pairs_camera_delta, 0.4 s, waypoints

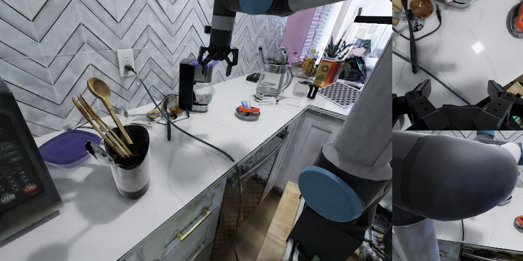R 75 -216 726, -8 81 58, 99 -3 17, 85. Camera 464, 6 -85 -53

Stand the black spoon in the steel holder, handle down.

position x=-134 y=+39 z=+123 rotation rx=+3.0 ry=-3.2 rz=-1.8
